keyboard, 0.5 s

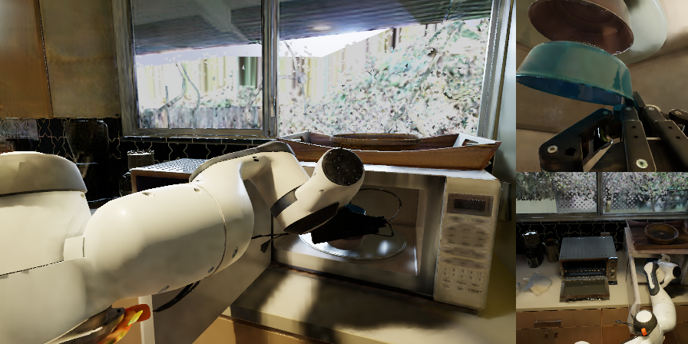R 171 248 786, 10 50 86, -98 18 1, 5. Camera 426, 0 18 98, 100 1 0

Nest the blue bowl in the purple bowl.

> f25 s1 x5
